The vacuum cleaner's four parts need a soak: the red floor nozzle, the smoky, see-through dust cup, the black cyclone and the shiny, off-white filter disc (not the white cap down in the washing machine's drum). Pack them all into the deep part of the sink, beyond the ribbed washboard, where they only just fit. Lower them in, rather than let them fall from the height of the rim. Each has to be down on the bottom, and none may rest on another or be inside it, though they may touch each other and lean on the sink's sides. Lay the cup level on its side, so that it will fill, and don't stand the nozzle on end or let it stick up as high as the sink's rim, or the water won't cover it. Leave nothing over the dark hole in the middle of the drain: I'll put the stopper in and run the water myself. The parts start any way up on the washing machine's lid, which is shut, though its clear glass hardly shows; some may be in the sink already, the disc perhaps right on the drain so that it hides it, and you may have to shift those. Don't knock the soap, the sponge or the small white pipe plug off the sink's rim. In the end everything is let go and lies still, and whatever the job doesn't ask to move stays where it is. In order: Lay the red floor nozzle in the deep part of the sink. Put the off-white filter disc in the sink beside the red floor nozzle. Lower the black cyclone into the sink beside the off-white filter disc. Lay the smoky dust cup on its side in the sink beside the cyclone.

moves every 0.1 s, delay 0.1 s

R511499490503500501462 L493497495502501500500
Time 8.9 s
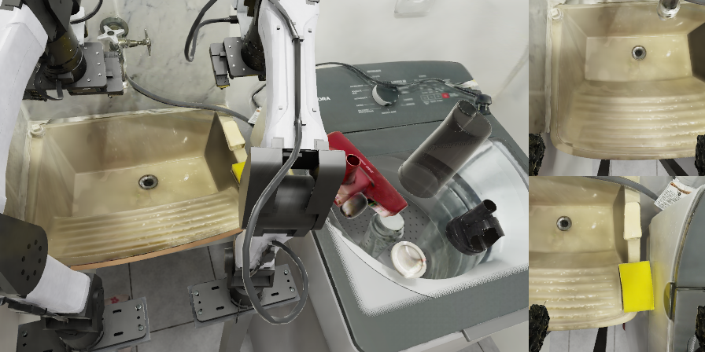C550 R510604389487589545595499530094 L445604368486589543597503525094

R522498481505501503462 L487495490504502501500
R524497478507501503480 L486493489505502501500
R523490474511500504500 L487488487508504501500
R521490474512499503500 L488485488510505501500
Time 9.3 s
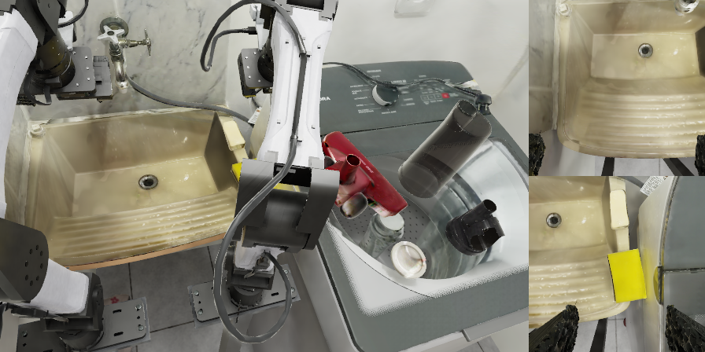C550 R519605385489588546597500523057 L441604365485589543597504526094

R524493474512500503500 L487487489509505501500
R523494475513501502500 L488487490509506501500
R522495475514501502500 L488487491509507502500
R521494476514501501500 L489487491509507502500
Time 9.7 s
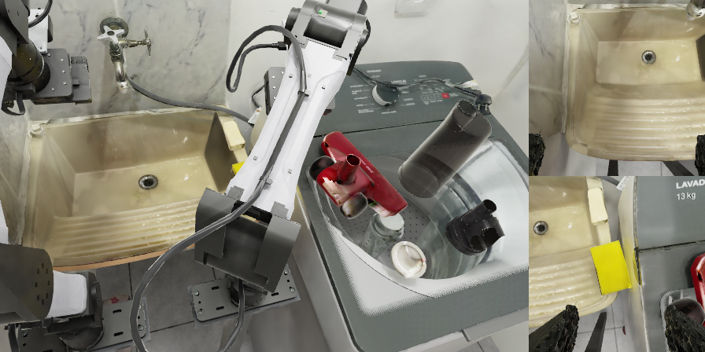C550 R530605375493583555599500513057 L435602361485586548597502526094

R521495476515503499500 L495488495508507502500
R519497476515503498500 L501490499507506501500
R511498480514502499500 L504492502505505501500
R510499481515503497500 L503493503504504501500
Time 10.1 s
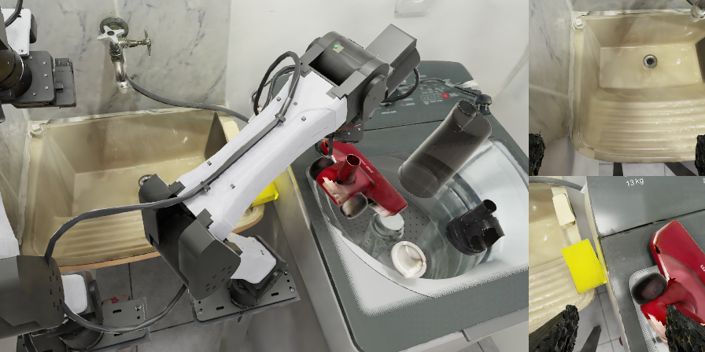C550 R543605366505577564600497497057 L432601358486584552597502523094

R510502480516504497500 L502493502504503501500
R504501485513502498500 L502493502504502501500
R501502487514502497500 L501493502504501500500
R501505488516504496500 L501494501503501500500
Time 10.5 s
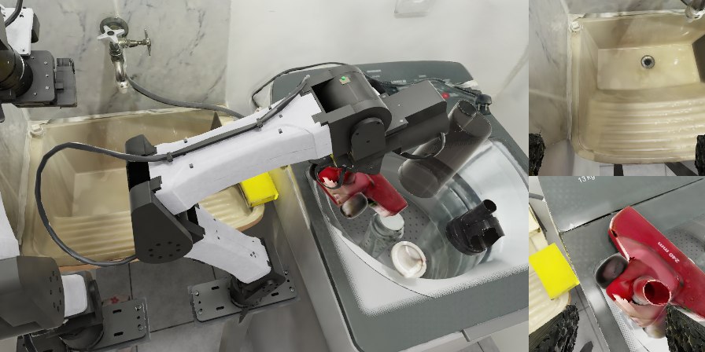C550 R552607357518570570598493482057 L433600359487584553598502521094

R505513484518510498500 L500496500
R504512490520509498500 L500497500
R497505500517503498500 L500498500
R495504506514500498500
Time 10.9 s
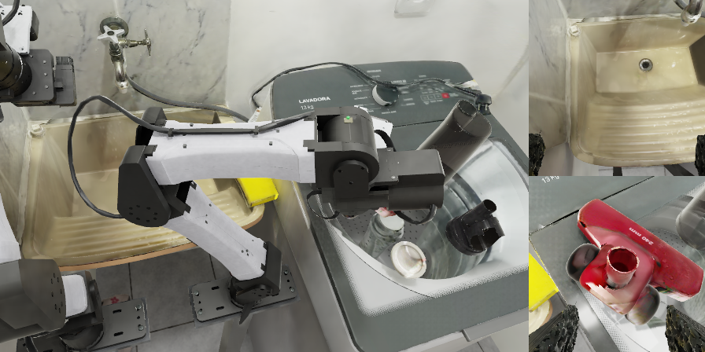C550 R557614349531561573593495465057 L433600359488583555598502520094

R494504508512499498500
R495507506510500499500
R498505504509500499500
R499501505508500497500
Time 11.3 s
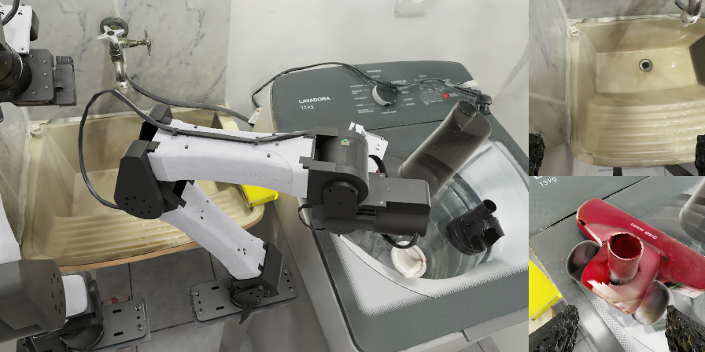C550 R556618349532557575592499462057 L433599359488583555598502520094

R499500505507500497500
R499500505507500497500
R499499504507500498500
R499500504508501499500
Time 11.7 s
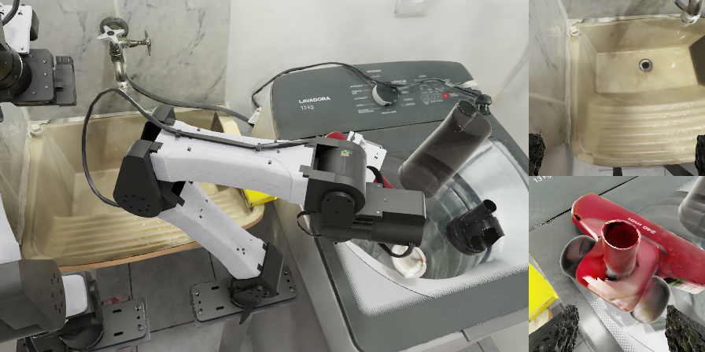C550 R557622349533556576592500460057 L433599359488583555598502520094

R498498505507500499500
R497496506507499498500
R497493506507499498500
R497492506507499498500
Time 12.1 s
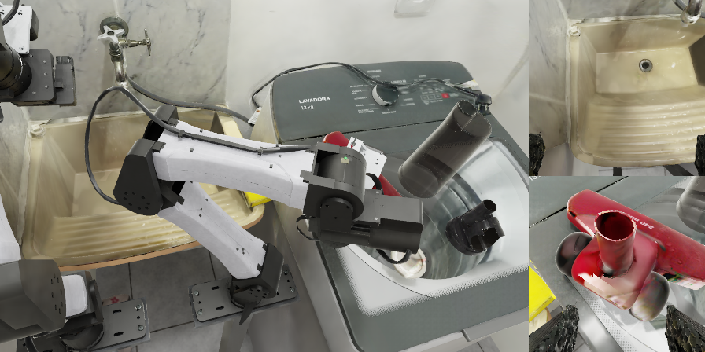C550 R558623348534556576591501459057 L433599359488583555598502520094

R496492506506499498500
R496492506506499498500
R496494505505499498500
R497496504504499499500
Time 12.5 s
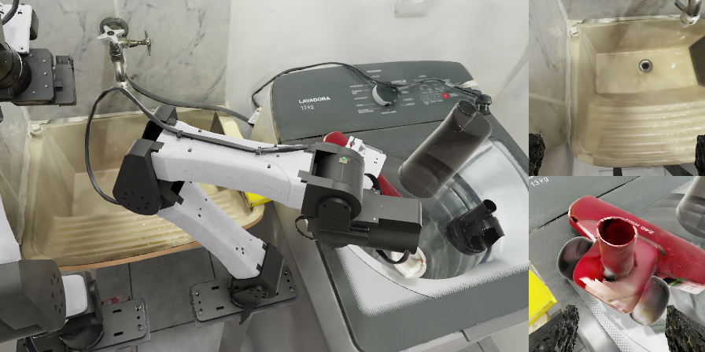C550 R557622349534553577591500459057 L433599359487583555598502520094

R498498503
R498499502
hold
hold
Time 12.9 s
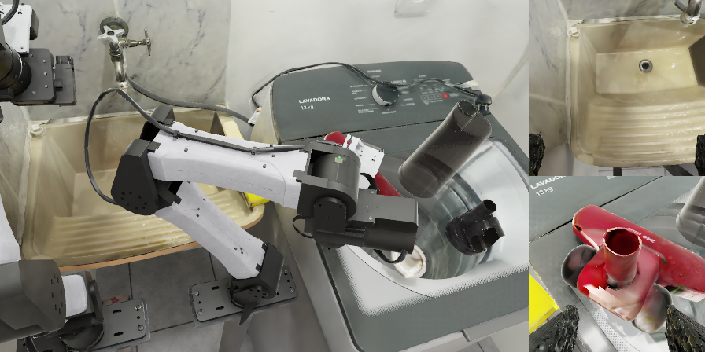C550 R557621350535550579591500460057 L433599359487583555598502520094

hold
R508511505499507504500
R517520511498513507500
R522522518498512504500
R530514517498512499500
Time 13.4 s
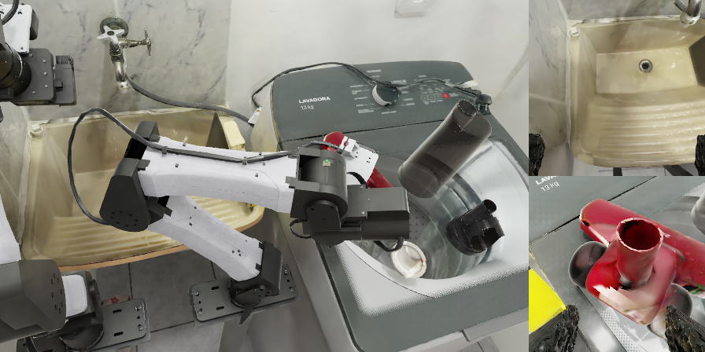C550 R555626354531552580592505461057 L433599359487583555598502520094

R535507514499512495500
R534502511499511493500
R529496505499511492500
R524494505500509492500
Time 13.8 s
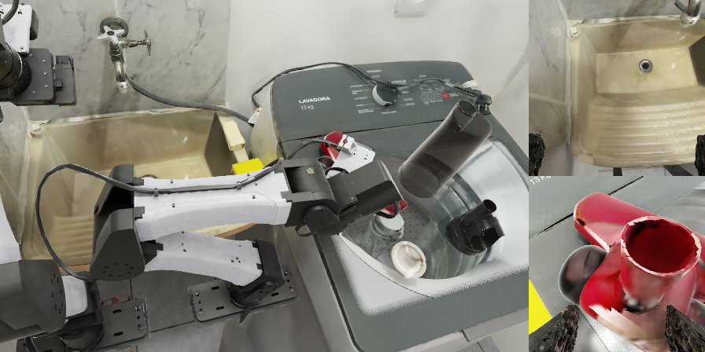C550 R558632360531553579592505460057 L433599359487583555598502520094

R519496505500506494500
R516497506500504494500
R515498506499504495500
R514499507499503495500
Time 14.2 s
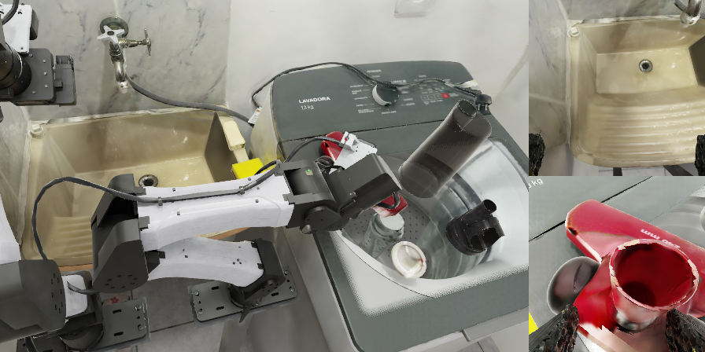C550 R560632363533552579592502460057 L433599359487583555598502520094

R514500507499503496500
R514501506500503496500
R513501504499503497500
R512501502499504498500
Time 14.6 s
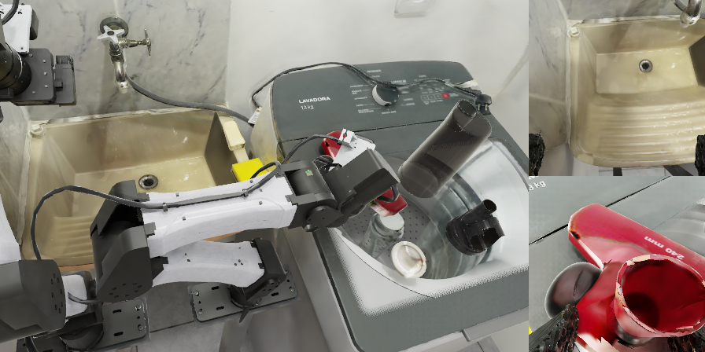C550 R561632365533550580593500462057 L433599359487583555598502520094

R511501501499505499500
R511501500499505499500
R511501499499505499500
R510501499499505499500
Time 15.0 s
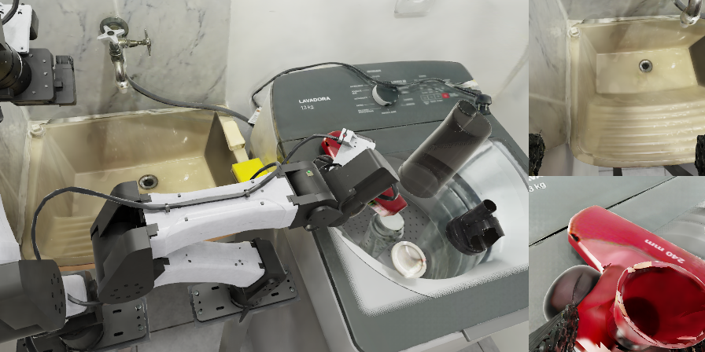C550 R561632365533550580593499462057 L433599359487583555598502520094

R509501499499504499500
R507501499499504499500
R506501498499503500500
R503501499
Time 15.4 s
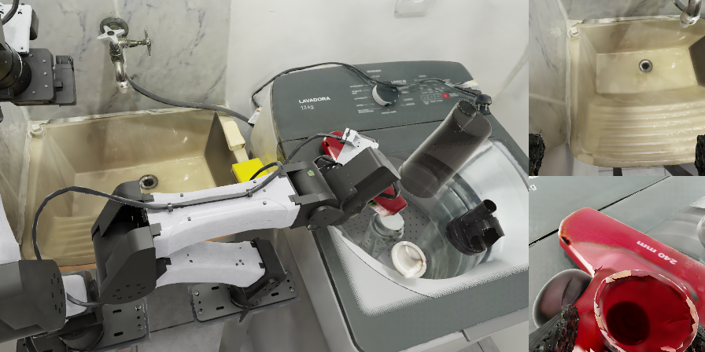C550 R563632366536550579591499460057 L433599359487583555598502520094

R501501499
hold
hold
hold
R499500499499500500460
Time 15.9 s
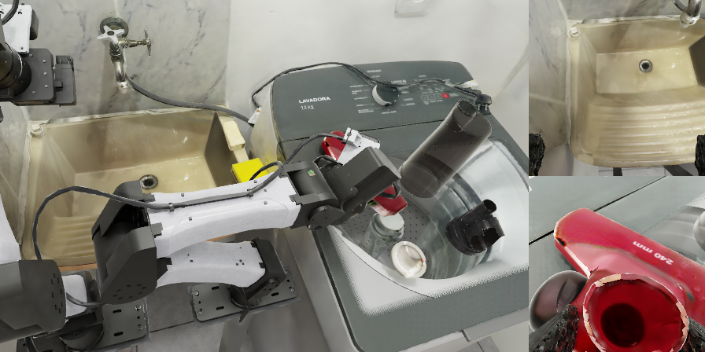C550 R564632366537550579591499459057 L433599359487583555598502520094

R499500499499500500460
R498501500500499501462
R497501500500499501468
R497501500500499501468
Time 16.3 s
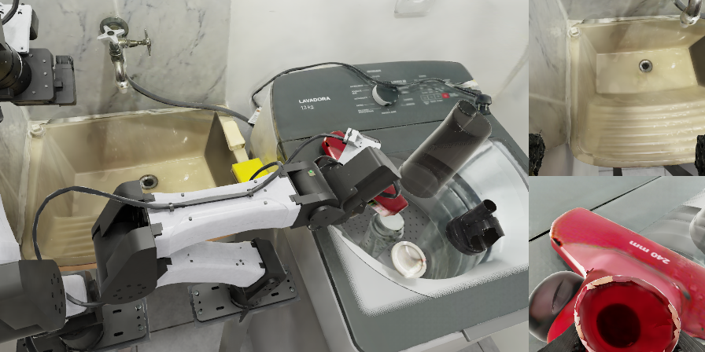C550 R564632365538550578590498458033 L433599359487583555598502520094

R497500500500499501468
R497501500
R498500500
R498500500
R498500500
R497501501
R497500501
R497500500
R498500500
hold
R498499501
R498499501
hold
R499488498499500501490
R500476495499501502490
R496466501496500508490
R495457508494499510490
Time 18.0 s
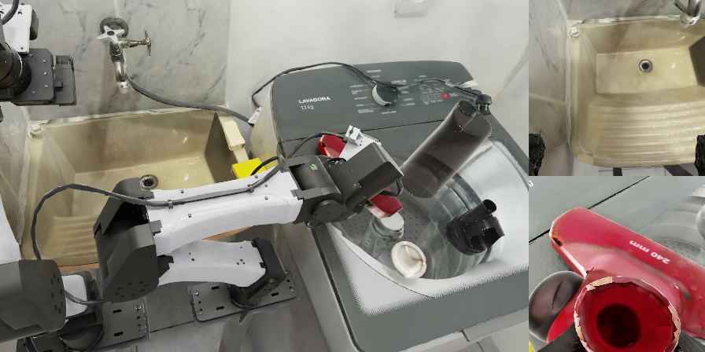C550 R562631364534555576590504458033 L433599359487583555598502520094

R490453517492499511490
R484457521491500512490
R477467518491503511490
R475473515492506509490
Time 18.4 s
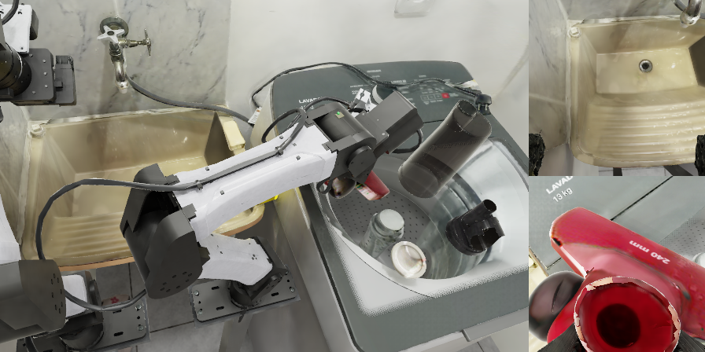C550 R555620370516568571592516464033 L433599359487583555598502520094

R477475513494508506490
R478476513497509504490
R479475513499510502490
R477475514501511501490
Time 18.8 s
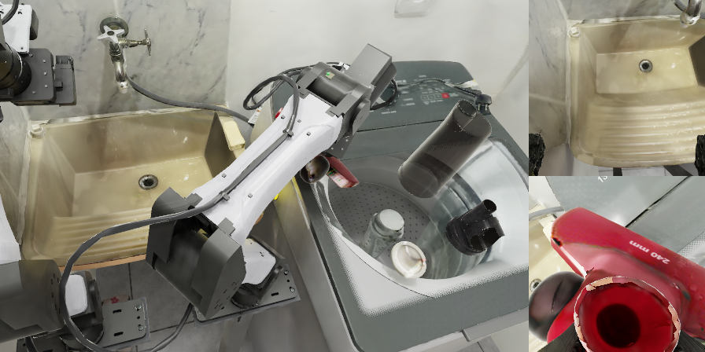C550 R542616374504578562591523465033 L433599359487583555598502520094

R476476515503511500490
R477478516505511500490
R477479518506511500490
R490479517508512499490
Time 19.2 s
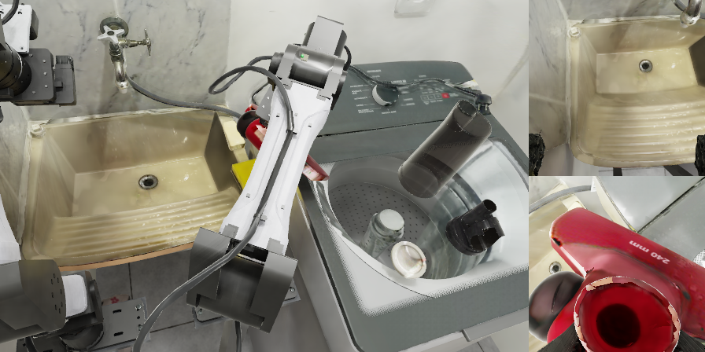C550 R527614375498583556591525466033 L433599359487583555598502520094

R489480520509512499490
R485483522510511499490
R474484525510507500490
R484482524511508500490
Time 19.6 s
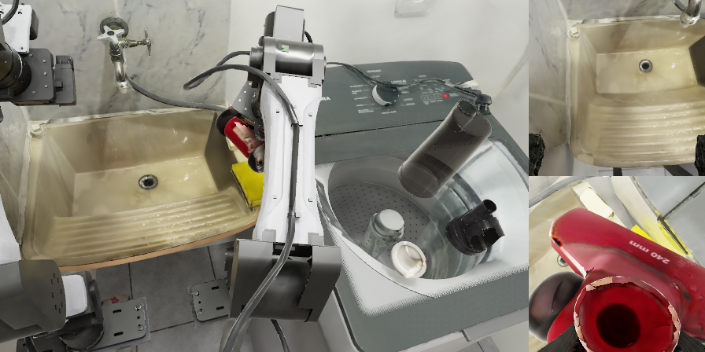C550 R517615376496585552591525466033 L433599359487583555598502520094

R485484526512510500490
R480486527513509500490
R470488529514507501490
R479486530514508502490
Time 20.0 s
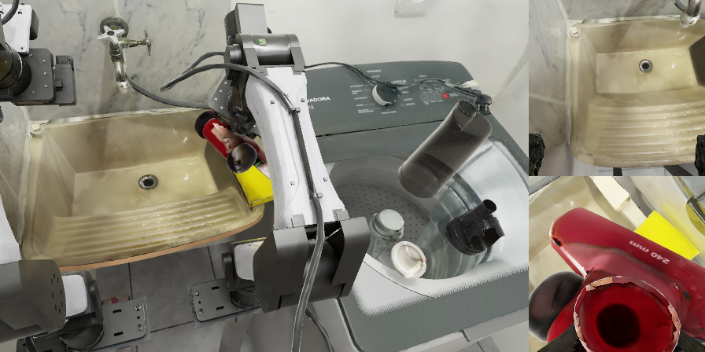C550 R507618376495587548591524467033 L433599359487583555598502520094

R480490533515509502490
R476495534515509502490
R467500534515507502490
R475499532515508502490
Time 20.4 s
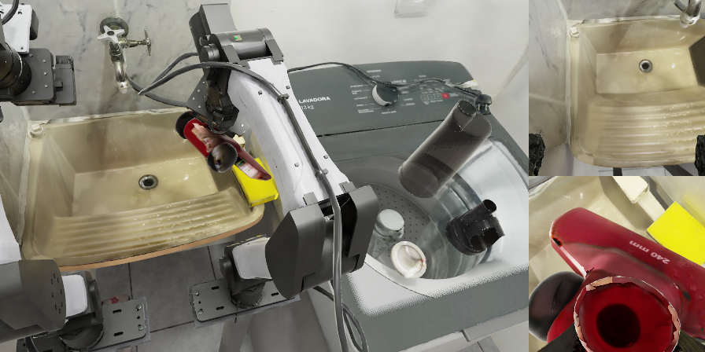C550 R498621378494588547592523468033 L433599359487583555598502520094

R477502534515509502490
R476504535516509501490
R469510535515508501490
R475505533515508502490
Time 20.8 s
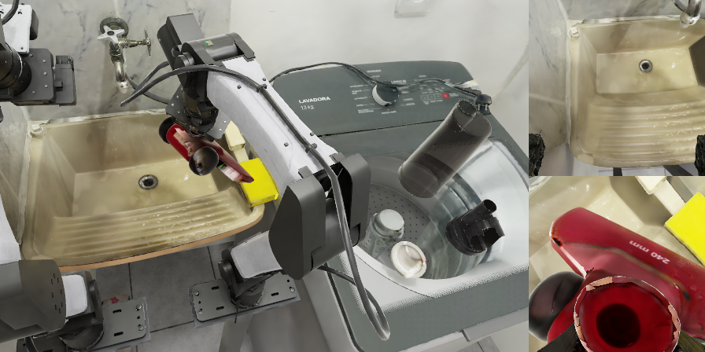C550 R490627380496589546592521468033 L433599359487583555598502520094

R478507534516509501490
R478509535517509500490
R474517535517508498490
R479510532516508500490
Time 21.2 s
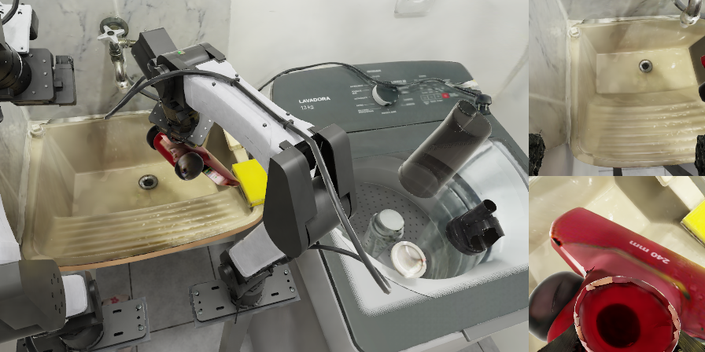C550 R483635382499589546593518467033 L433599359487583555598502520094

R482510533518508499490
R483512535519508497490
R480521535519507494490
R485514531518507496490
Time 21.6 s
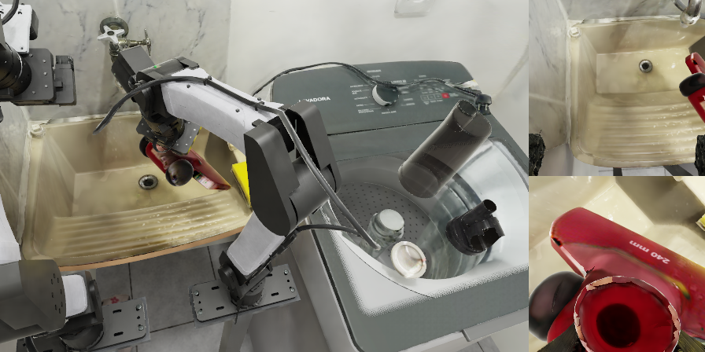C550 R478645385505588547594513467033 L433599359487583555598502520094

R487513532518507495490
R488513534519508493490
R485522535519507489490
R488514530518506492490
